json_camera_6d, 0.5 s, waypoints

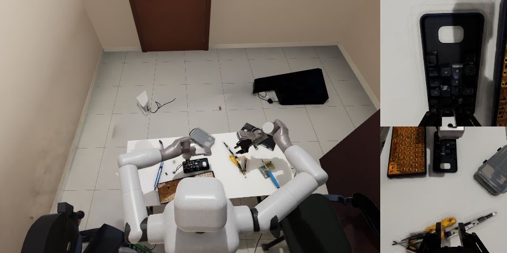R 286 144 1285, -59 52 62, -16 -82 54, 28. L -14 245 1354, 2 54 84, 17 83 -54, 18. Camera 1296, -2 -54 -84
{"right": {"position": [0.286, 0.144, 1.285], "rotation": [-0.794, -0.218, -0.567, -0.162, -0.824, 0.543], "gripper": 0.028}, "left": {"position": [-0.014, 0.245, 1.354], "rotation": [0.985, -0.156, 0.072, 0.170, 0.826, -0.537], "gripper": 0.018}}

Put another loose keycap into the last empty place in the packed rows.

{"right": {"position": [0.286, 0.144, 1.285], "rotation": [-0.794, -0.216, -0.567, -0.163, -0.824, 0.542], "gripper": 0.028}, "left": {"position": [-0.056, 0.253, 1.333], "rotation": [0.980, -0.181, 0.085, 0.198, 0.822, -0.534], "gripper": 0.028}}
